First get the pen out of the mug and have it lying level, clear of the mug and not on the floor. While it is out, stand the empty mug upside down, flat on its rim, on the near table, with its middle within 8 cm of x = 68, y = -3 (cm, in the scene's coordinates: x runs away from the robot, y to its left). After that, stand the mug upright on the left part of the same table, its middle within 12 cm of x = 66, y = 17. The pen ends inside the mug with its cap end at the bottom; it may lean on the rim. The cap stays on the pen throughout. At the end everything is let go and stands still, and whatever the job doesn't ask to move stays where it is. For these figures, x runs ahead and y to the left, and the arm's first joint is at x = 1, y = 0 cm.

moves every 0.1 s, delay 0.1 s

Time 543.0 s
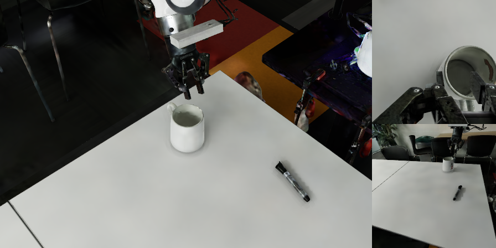C549 R501737481526585455416497445038e583611512

R474517522502497497500
R475518521502497497500
R477518519502496497500
R478516519502496497500
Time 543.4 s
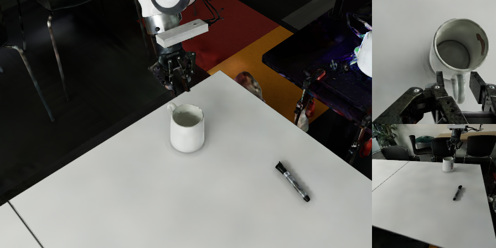C549 R494740485526586456416497445038e578617513

R480515518502496497500
R485513516502497497500
R489512514501497497500
R492511512501497497500
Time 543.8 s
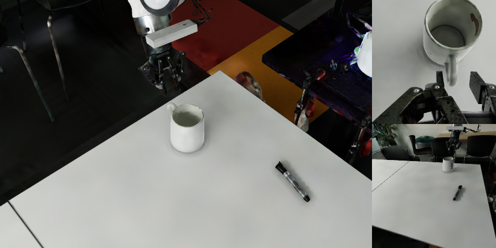C549 R488743489526587457417497445038e574623514

R494509511501497497500
R495509511502497497500
R496508511502496497500
R496508511502497497500
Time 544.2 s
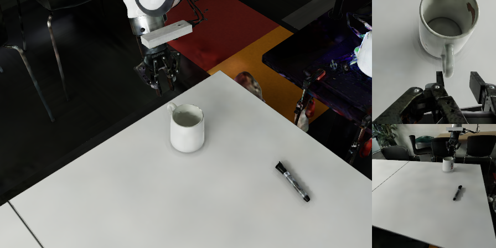C549 R485744491525587457417497444038e572626515

R497508510501497497500
R500507509501497496500
R502506508501497496500
R504505507501497496500
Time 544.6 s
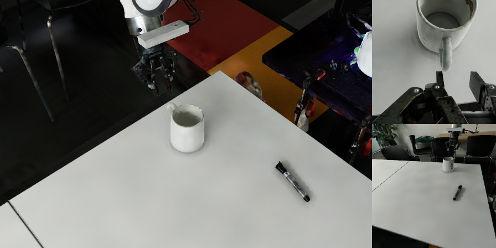C549 R483745492526587457417497444038e571628515

R505504506501497497500
R505504506502497497500
R506504506502497497500
R504504505501498497500
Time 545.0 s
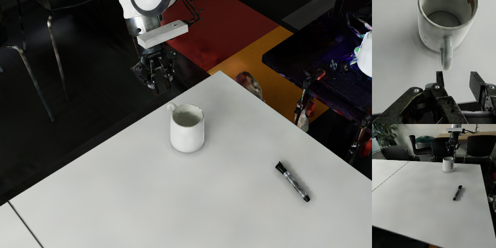C549 R484745492527587458418498443038e571629515

R502503503
R501502501
hold
hold
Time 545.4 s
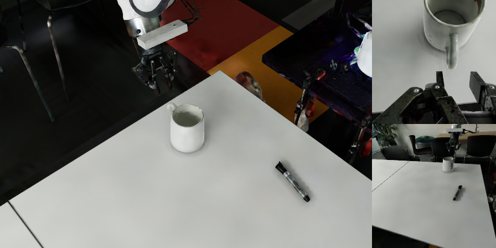C549 R484747493529586459419500442038e570630515

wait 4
R503509495
R506519491
R508527487
R509530485
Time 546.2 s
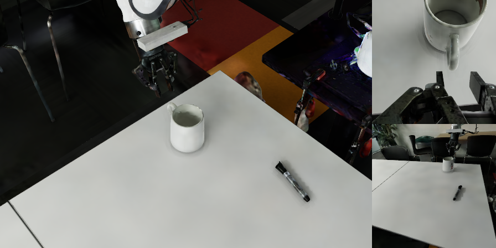C549 R486749492531586459419502441038e570632515

R505526486
R503522487500501503500
R501518488499502503500
R501515489499502503500
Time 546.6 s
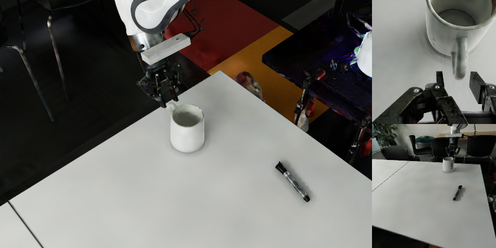C549 R488756489532586461420503440038e569634513

R501513490498502503500
R500511491498502503500
R500510491498502503500
R500511491498502504500
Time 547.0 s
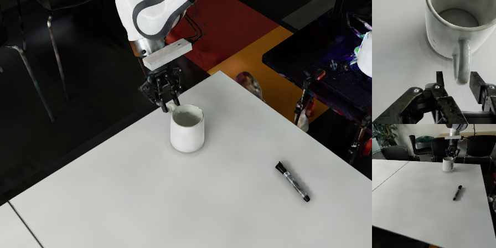C549 R489759488533586461420504440038e568635512

R500512490498502504500
R500510490498502504500
R499508491498502503500
R498505493498502503500
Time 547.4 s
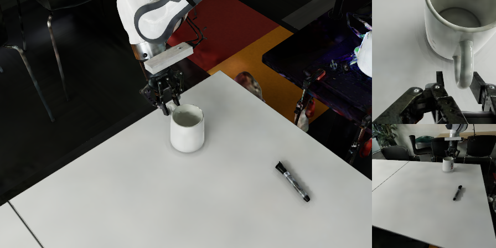C549 R490761487533586462420504440038e568636512

R497504494498502503500
R497503494498502503500
R497503494498502503500
R498503495498502503500
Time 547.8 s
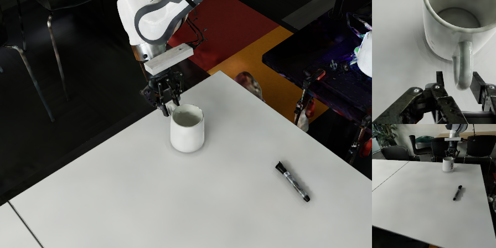C549 R489761487531586461419503441038e568636512

R500502496
R501501498
R501499500
R501497500
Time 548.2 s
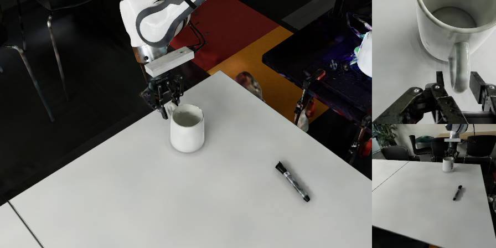C549 R489763486529587459418500442038e568636512

R501496500
R501496500
R501497500
R501498500
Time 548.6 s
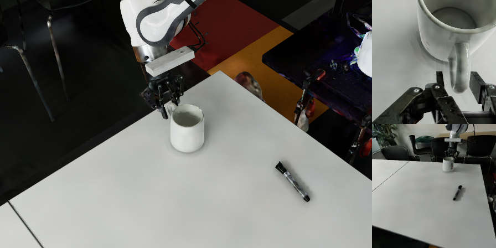C549 R489762486529587459419500442038e568635512

hold
hold
hold
hold
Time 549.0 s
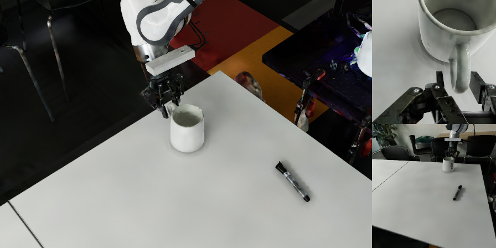C549 R489762486529586459418500442038e569635512

hold
R499500500500500500462
R499500500500500500462
R499500500500500500466
R499500500500500500476
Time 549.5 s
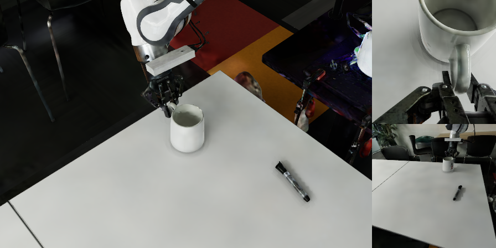C549 R489762486529586459418500442013e569635512

R499500500500500500486
R499500500500500500486
R499500500500500500486
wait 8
R505486493
R510472485
R518458475
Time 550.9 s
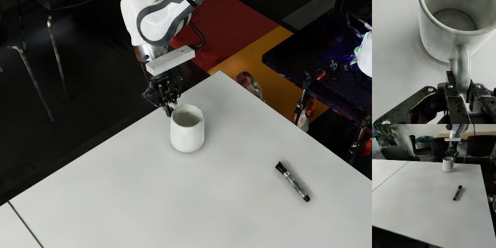C549 R489761485529587459419500442013e570633511

R525448469
R530444467
R532445469
R529452477
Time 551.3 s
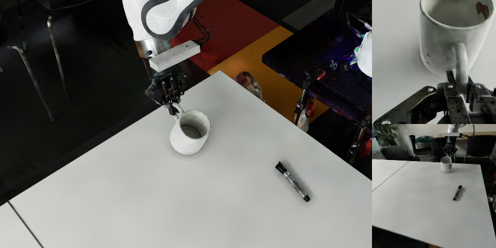C549 R493747475529587459420499440013e575624508

R525459485501503499490
R518472494501503499490
R513483500501502499490
R510491503
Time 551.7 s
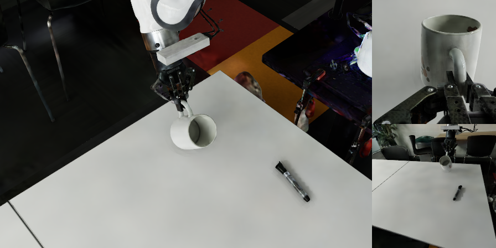C549 R498738470529586459420498440013e579616507

R507494503
R506495503
R504494502
R503493502
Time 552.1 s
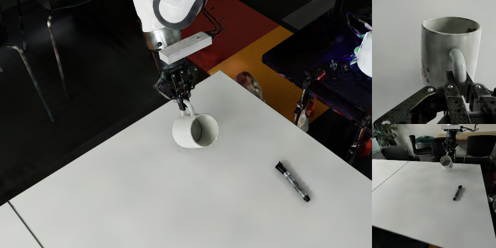C549 R499738471529586459419499441013e580615507

R502494501
R502496501
R502499501
R501501501
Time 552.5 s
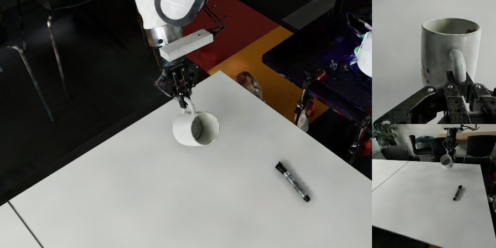C549 R500736471529586459419499442013e581614507

R500502501
R499502501
R499502500
R499502500
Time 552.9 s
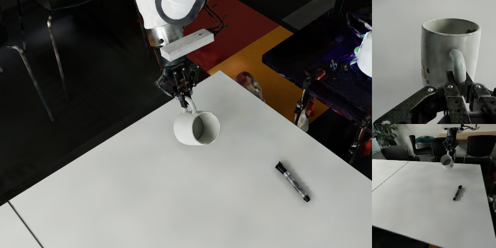C549 R500737471529587459419500442013e582613507

R499501500
R499501500
R499501500
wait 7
R502502487506500504490
R506502475511499508490
R511502462516497511490
R518498454519496513490
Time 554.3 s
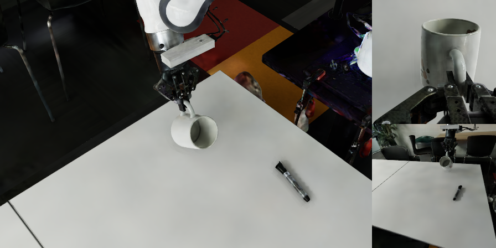C549 R500739464522593470420500440013e585612500

R521494454520497515490
R521492458519497515490
R520492463519497516490
R518493467519497516490
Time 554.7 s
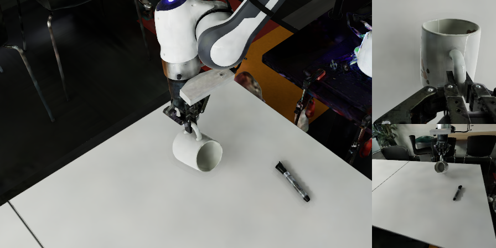C549 R505739447508599491422500437013e594610488

R515495470517498515490
R513497471516498514490
R508497483511499509490
R505502487509499508490
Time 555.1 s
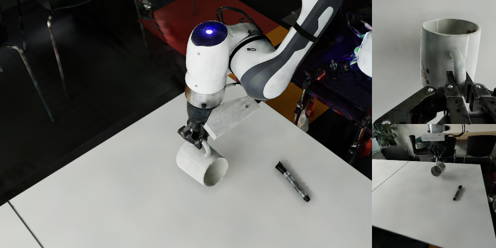C549 R509738437496600506423500436013e600609480

R501506490507499507490
R498507494506499506490
R499508492506498505490
R498507492506498505490
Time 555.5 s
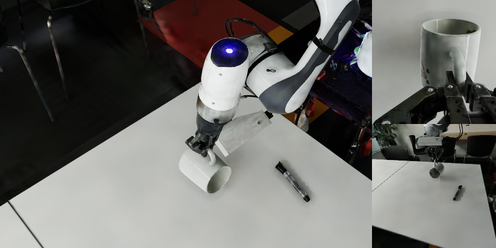C549 R511740433490599512424500435013e604610476

R496506491505498504490
R495505491504499504490
R494504494503499503490
R493505496503499503490
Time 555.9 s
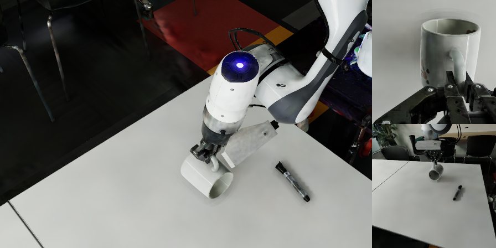C549 R513741430487598515424500435013e605612473

R493506498503499503490
R493506499503499502490
R493506499502499502490
R493506500
